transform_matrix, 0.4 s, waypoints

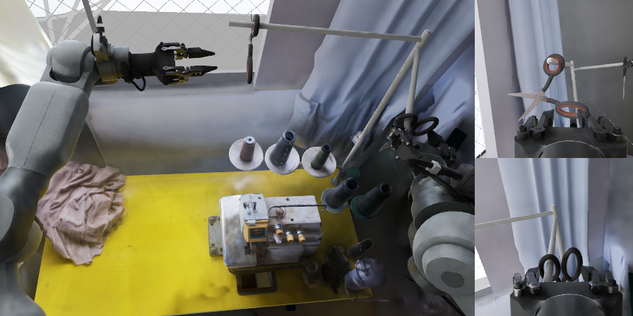R 501 -410 691, 88 -30 -37, -35 -94 -7, 66. L 707 -27 635, 11 -99 2, -99 -11 -11, 39. Camera 152 -2 1191, 48 -11 -87, -5 -99 10
right matrix: 0.323 -0.345 0.881 0.501 -0.188 -0.936 -0.298 -0.410 0.928 -0.070 -0.367 0.691; gripper: 0.066
left matrix: -0.107 -0.988 0.108 0.707 0.009 -0.110 -0.994 -0.027 0.994 -0.106 0.021 0.635; gripper: 0.039

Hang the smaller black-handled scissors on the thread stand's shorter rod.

right matrix: 0.328 -0.345 0.879 0.507 -0.204 -0.935 -0.291 -0.413 0.922 -0.084 -0.377 0.686; gripper: 0.025
left matrix: -0.106 -0.988 0.109 0.707 0.009 -0.110 -0.994 -0.027 0.994 -0.105 0.021 0.635; gripper: 0.040
